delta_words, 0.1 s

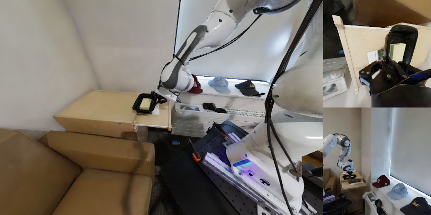R -31 407 544, -45 89 5, -89 -45 10, 10. Camera 480, 3 63 78, 100 -5 0

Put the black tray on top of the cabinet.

R left 49 down 3 away 16 tipaway 0 close 10
